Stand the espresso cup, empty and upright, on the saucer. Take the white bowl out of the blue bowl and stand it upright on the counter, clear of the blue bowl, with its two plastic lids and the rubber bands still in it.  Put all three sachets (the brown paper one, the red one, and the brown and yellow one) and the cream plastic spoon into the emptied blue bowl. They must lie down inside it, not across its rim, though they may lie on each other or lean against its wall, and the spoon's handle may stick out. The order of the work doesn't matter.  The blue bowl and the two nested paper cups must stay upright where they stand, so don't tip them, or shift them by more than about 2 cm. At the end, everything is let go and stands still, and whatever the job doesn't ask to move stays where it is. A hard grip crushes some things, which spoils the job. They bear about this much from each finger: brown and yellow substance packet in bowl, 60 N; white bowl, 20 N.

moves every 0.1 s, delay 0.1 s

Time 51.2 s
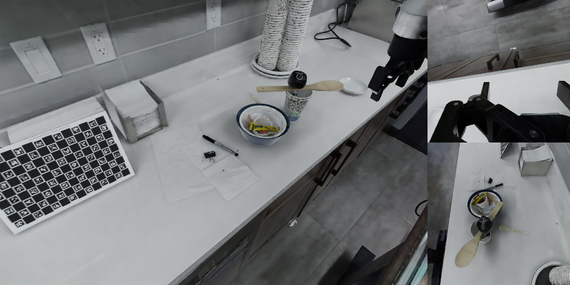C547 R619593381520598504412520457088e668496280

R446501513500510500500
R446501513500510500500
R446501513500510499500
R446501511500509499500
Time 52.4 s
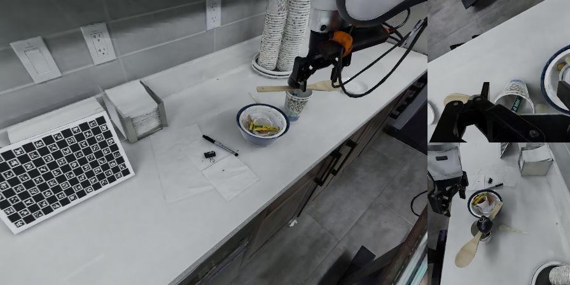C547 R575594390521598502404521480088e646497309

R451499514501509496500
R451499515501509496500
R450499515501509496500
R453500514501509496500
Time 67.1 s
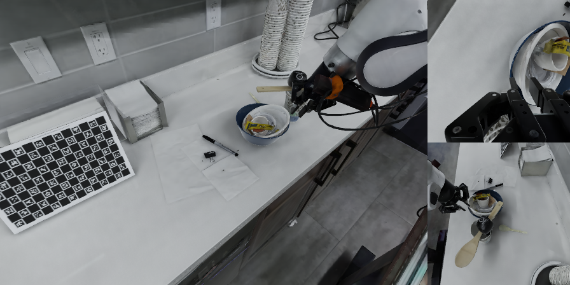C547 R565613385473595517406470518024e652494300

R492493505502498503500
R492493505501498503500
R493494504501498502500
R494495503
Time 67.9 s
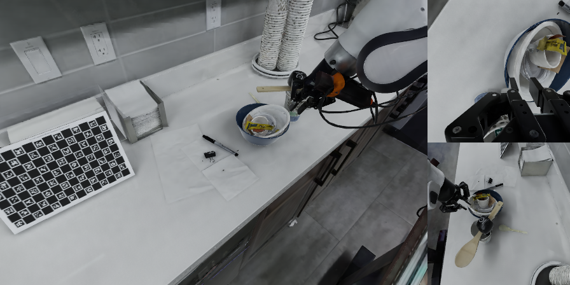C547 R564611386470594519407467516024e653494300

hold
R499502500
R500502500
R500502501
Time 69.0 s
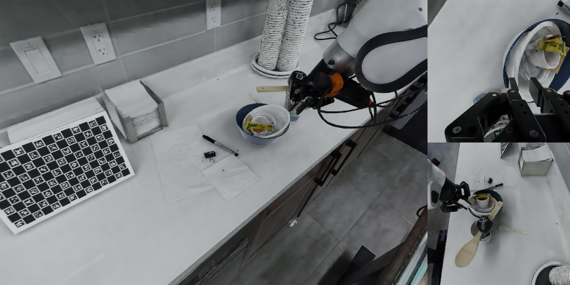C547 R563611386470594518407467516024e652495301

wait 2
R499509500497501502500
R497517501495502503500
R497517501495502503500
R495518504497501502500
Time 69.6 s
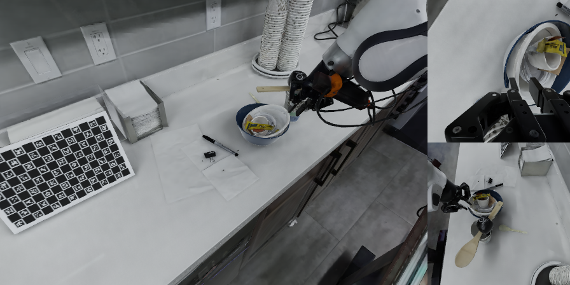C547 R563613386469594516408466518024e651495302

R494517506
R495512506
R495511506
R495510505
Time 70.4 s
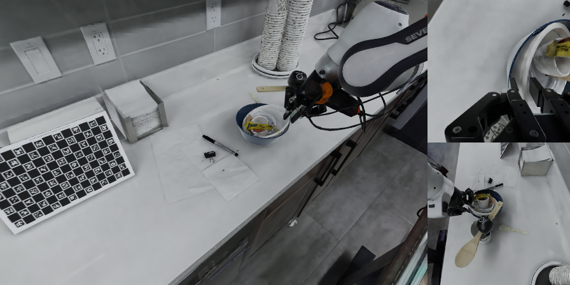C547 R562621387469594513408467521024e647496308

R494509503
R495506503
R496503502
R497501502503499501500
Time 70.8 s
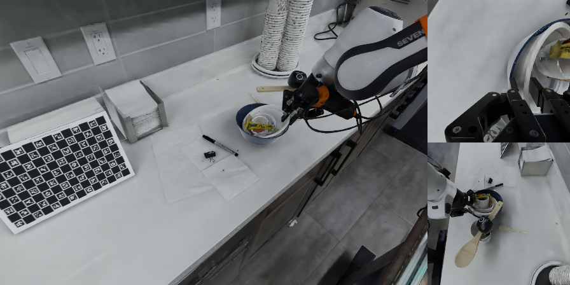C547 R561623387469594513408467521024e645497310

R497500502503499501500
R497500501
hold
hold
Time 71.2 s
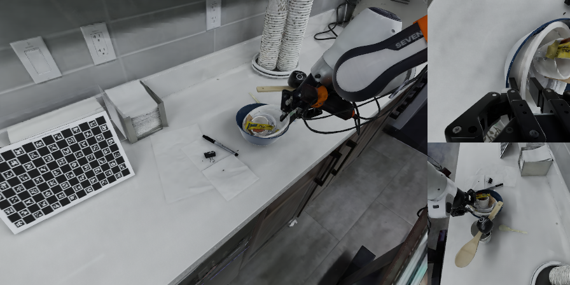C547 R560623388468594514408466520024e645497310

R503501500
R503501500
R503500499
R502500499
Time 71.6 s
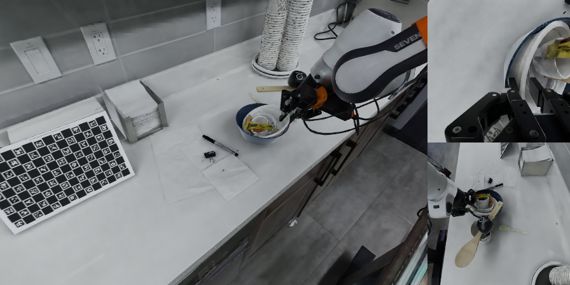C547 R560623388468593515408465519024e644497310

R502499499
R501499499
hold
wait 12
R500500500499500500486
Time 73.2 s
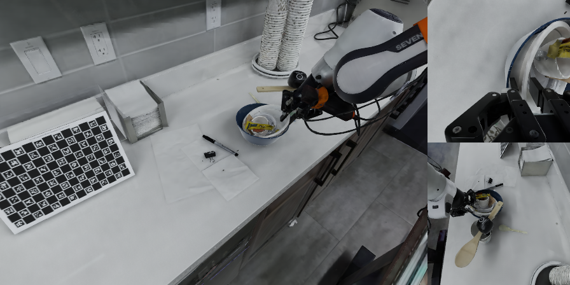C547 R560623388468593515408465519024e645497310

R500500500499500500486
R500500500499500500489
hold
hold
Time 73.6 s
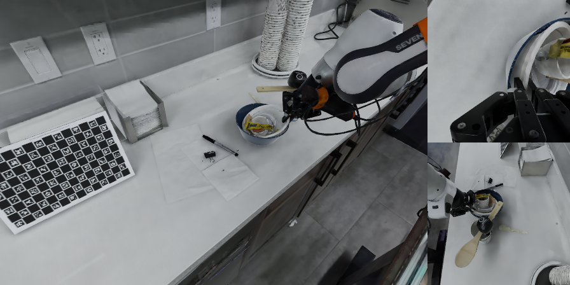C547 R560624388468594515408465519010e645497310

hold
hold
hold
hold
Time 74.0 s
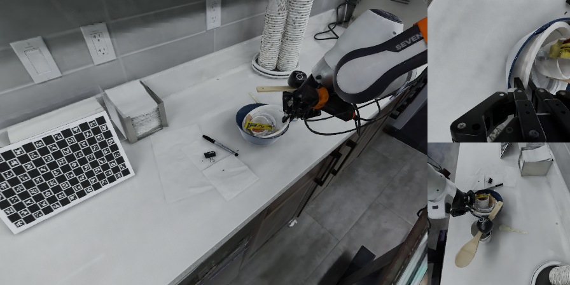C547 R560624388468593515408465519010e645497310

hold
hold
R499498502501500505500
R499497503501500511500
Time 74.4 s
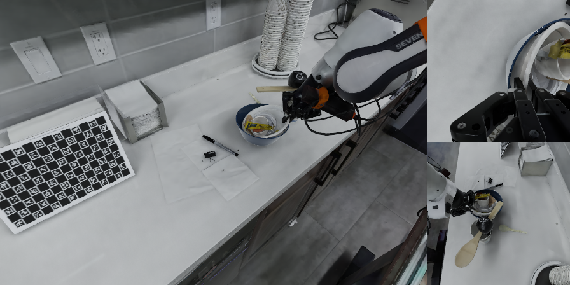C547 R560624388467594514408465519010e645497310

R498495503502500515500
R499494503504501517500
R499487500505501518500
R500481497505501520500
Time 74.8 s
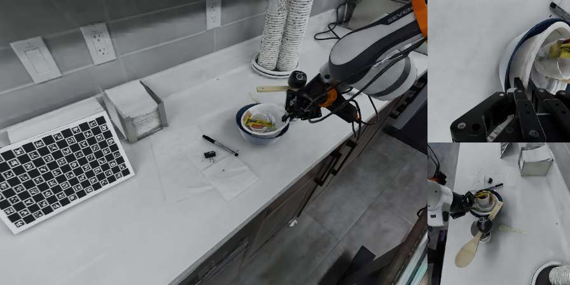C547 R559623388453587513415451520010e645497309

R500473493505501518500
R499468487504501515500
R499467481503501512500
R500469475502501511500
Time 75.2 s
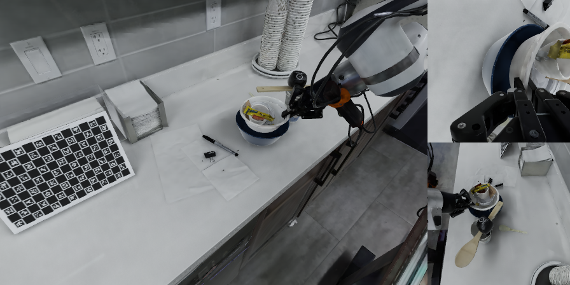C547 R557616386437576516427435519010e648496305

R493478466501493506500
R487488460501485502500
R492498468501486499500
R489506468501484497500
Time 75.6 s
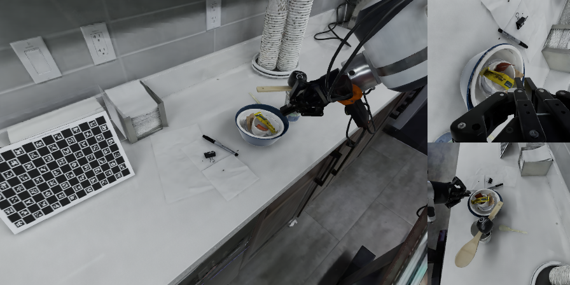C547 R551606378428568512433427512010e652494299

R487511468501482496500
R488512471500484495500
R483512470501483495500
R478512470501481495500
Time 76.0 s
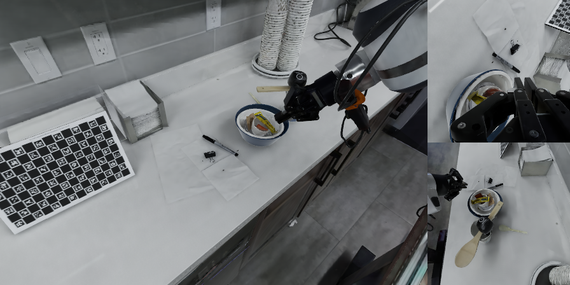C547 R545606368426568499432426500010e653494298

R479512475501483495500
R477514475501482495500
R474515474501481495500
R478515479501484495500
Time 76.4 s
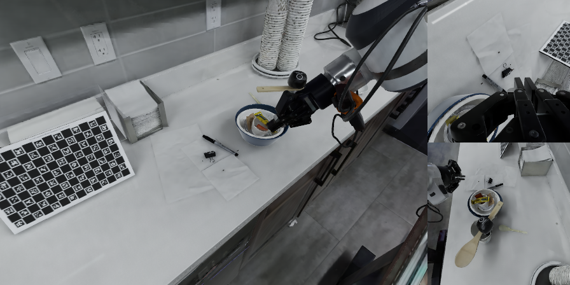C547 R538605359428568486434427486010e651495299

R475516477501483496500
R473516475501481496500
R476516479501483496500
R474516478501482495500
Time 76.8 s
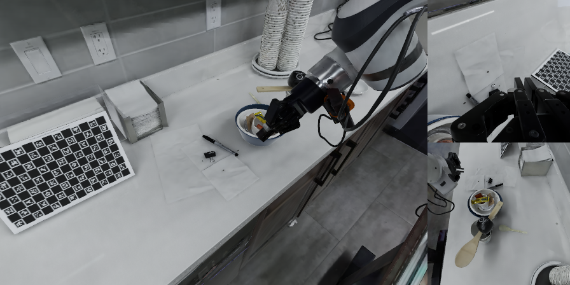C547 R530605350432568473437427474010e647495302

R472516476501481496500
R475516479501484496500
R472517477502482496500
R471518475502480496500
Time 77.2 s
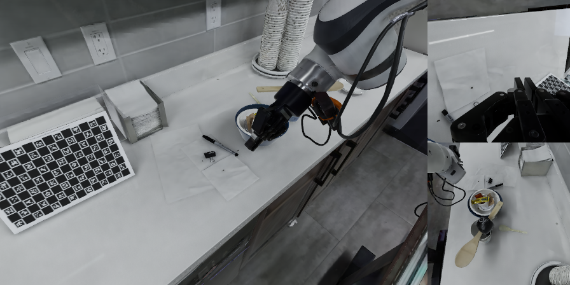C547 R522604341438568461443427463010e642497306

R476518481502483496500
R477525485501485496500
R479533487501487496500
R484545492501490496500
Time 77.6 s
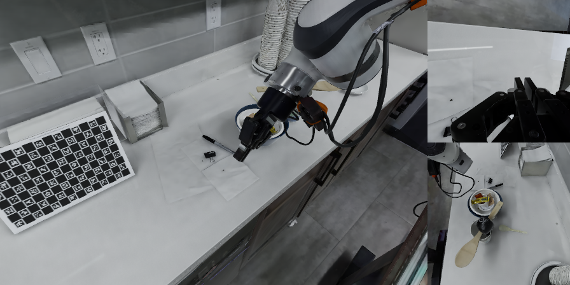C547 R515606333446568451450427453010e636499311

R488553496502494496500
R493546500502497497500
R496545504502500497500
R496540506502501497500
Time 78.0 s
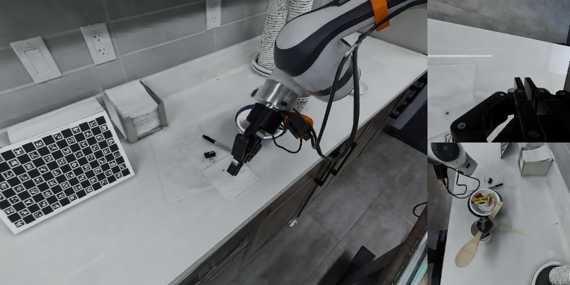C547 R512615330451568446454427450010e630503316

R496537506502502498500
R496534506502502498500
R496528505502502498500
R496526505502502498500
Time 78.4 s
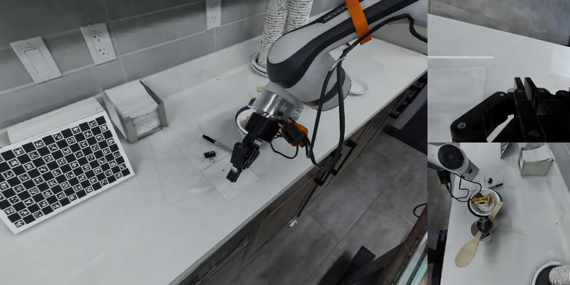C547 R512622330452569446454427449010e626505318

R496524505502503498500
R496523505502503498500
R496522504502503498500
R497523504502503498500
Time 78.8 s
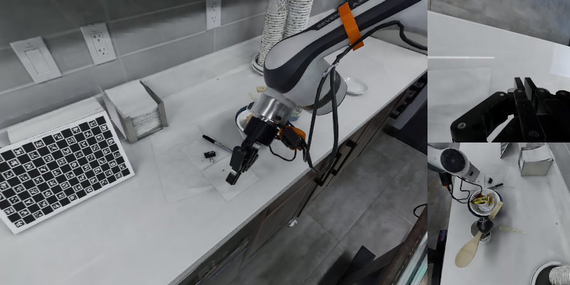C547 R512625331452569446454427449010e625507320

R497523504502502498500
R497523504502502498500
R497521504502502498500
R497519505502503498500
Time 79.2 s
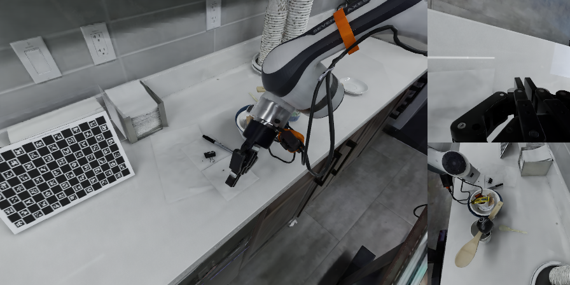C547 R512627331452569446454427449010e624507321

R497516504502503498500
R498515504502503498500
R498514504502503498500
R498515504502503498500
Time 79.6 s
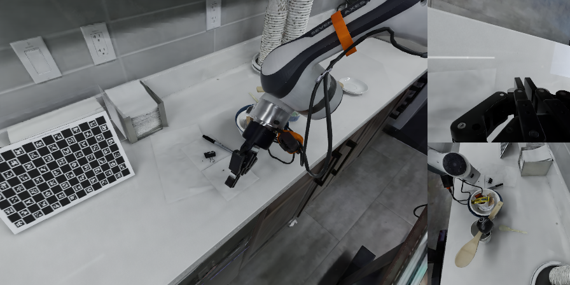C547 R512628331451569446454427449010e623508321

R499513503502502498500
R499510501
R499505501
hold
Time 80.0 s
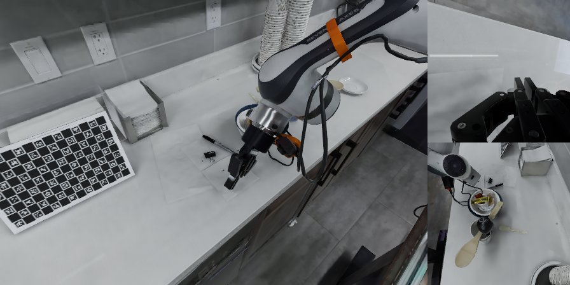C547 R511632331451570448452429448010e622509322

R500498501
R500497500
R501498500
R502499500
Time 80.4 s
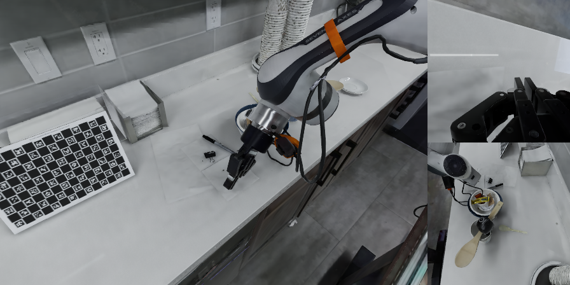C547 R511632332451570449452429448010e622509322

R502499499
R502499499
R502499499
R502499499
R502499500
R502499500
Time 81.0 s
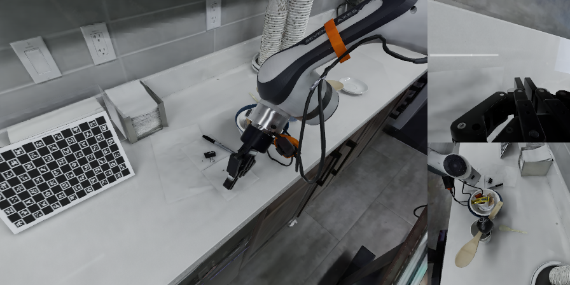C547 R511632332451570449452429449010e622509322

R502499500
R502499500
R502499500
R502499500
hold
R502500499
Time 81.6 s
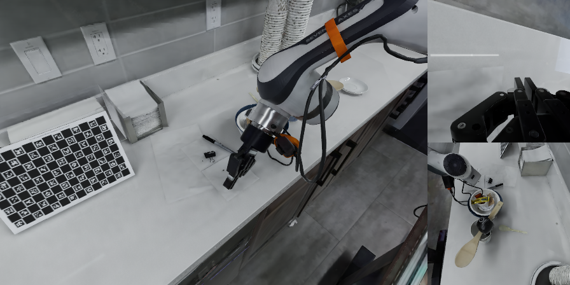C547 R511632332451571449452429448010e622509322

R502501499
R502501499
R504483502502501497514
R507465505504502495514
R509451510506503493511
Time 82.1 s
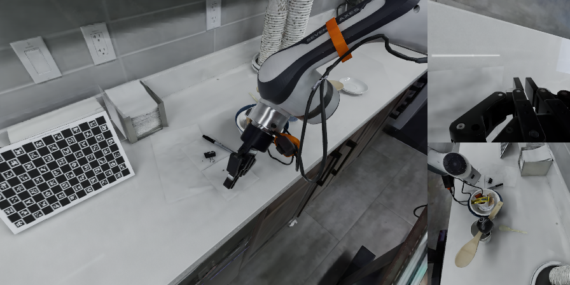C547 R511630332452572449450431448017e623508321

R512443513506503493500
R517449524508504491500
R521459533509505489500
R522472540509505488500
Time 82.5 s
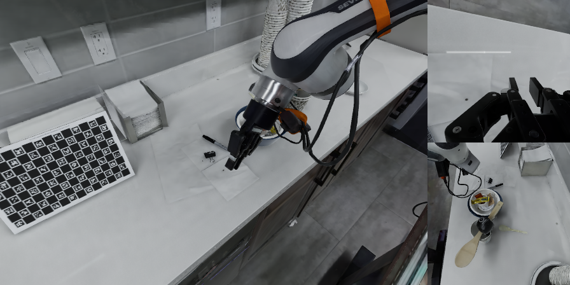C547 R514615338457579457443439444024e630503315

R521482542508505488500
R515488540507504490500
R512490540506504491500
R510490541506504491500
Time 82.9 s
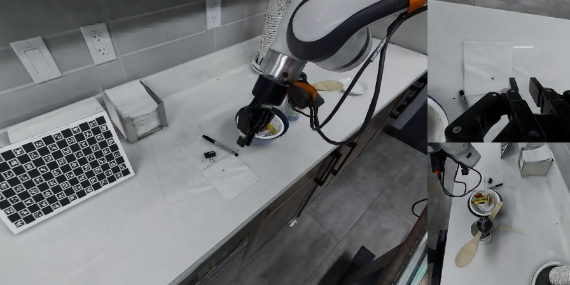C547 R521608350465588468433453442024e635500312

R509490539506503491500
R509488541506503491500
R509487543506503490500
R508489541506503491500
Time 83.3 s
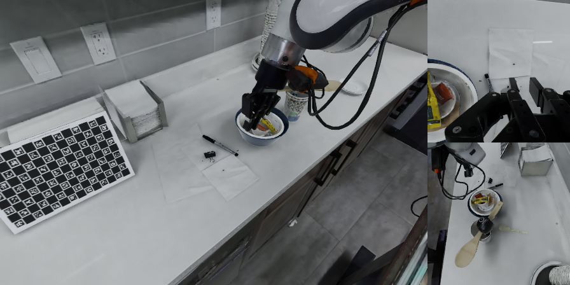C547 R526605362473593476427464442024e635500313

R508489543506504491500
R508491544506504490500
R507493543506503490500
R506494545506503490500
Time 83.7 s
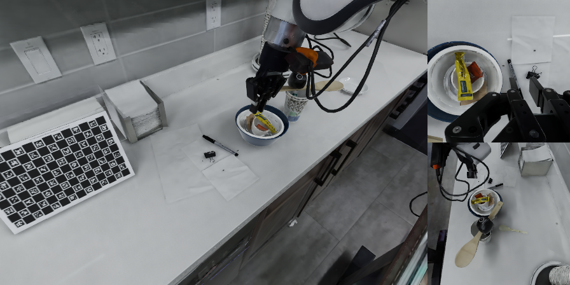C547 R532600374481597485421476443024e636500314

R505495545506503490500
R504496542505503491500
R500499532503502493500
R498500527502501494500
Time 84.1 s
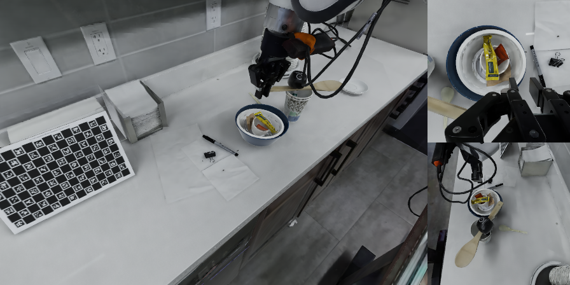C547 R536596386490599494417488445024e634501316

R498501524502501495500
R498501523502500495500
R498502521502500495500
R497503518501500496500
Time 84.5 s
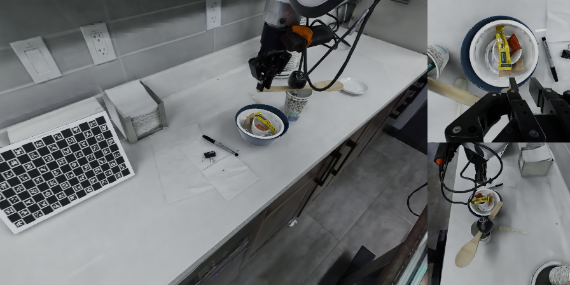C547 R538595392494600497416494447024e633503318

R496504516501500496500
R496504514500500497500
R496504513500500497500
R496504513500500497500
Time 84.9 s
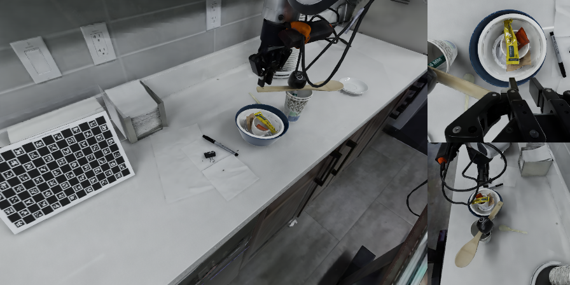C547 R540594396497600500415498448024e632503319

R496504512500499497500
R495505509
R494506506
R494507505
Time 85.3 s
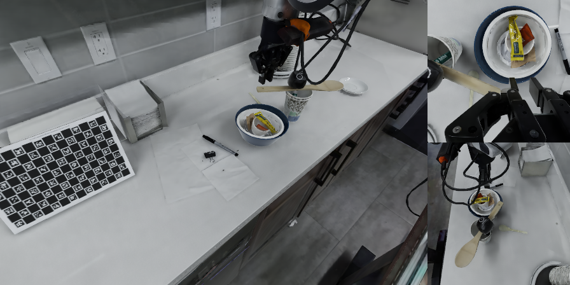C547 R540593398499600501414500448024e631504320

R494507504
R494507504
R495505503
R497502501
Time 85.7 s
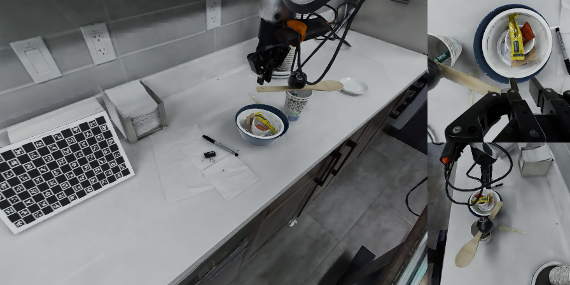C547 R539594399500600500414500448024e630505321

hold
R500498499
R501498498
R501499498
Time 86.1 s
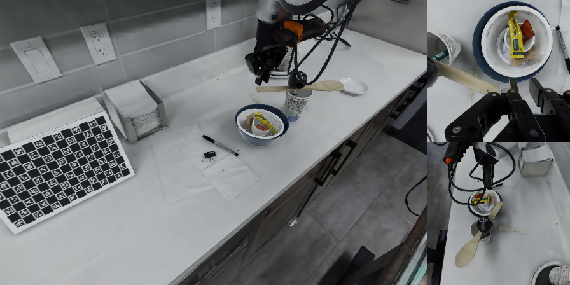C547 R538595399500600500415500448024e628506322

R501499498
R502499498
R502499498
R502500498
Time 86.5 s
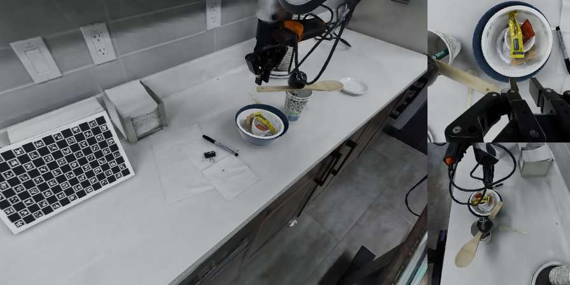C547 R538595399500600500415500447024e628506322

R502499498
R502500498
R502500498
R502500498
R502500498
R501500498
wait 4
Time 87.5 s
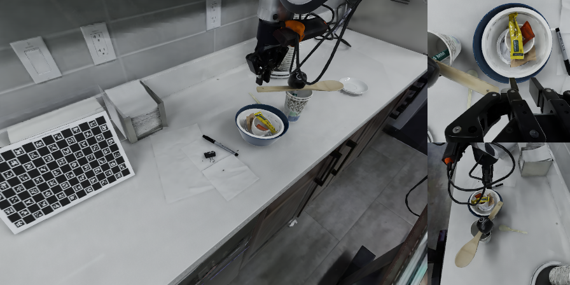C547 R539595399500600500415500447024e629506322

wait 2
R491508498501508497500
R482516496502514494500
R474524495502520492500
R466529497503523490500
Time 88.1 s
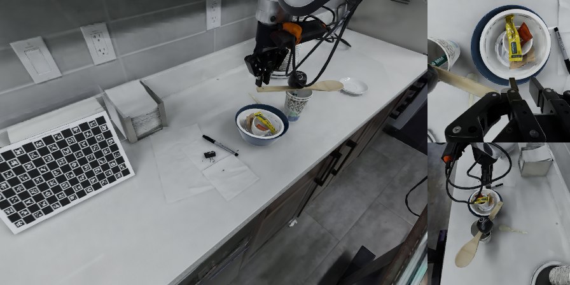C547 R538596397502600500412502453024e627506322

R463531500504525489500
R462531503504525488500
R462531505505525488500
R462530507505525488500
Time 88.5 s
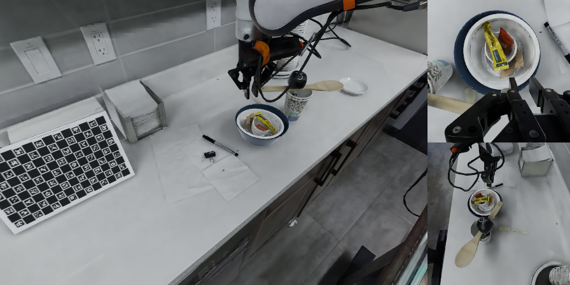C547 R530604393511599499404511473024e618513325

R463530507505526488500
R466529508506525488500
R473522509505519490500
R480522509505512493500
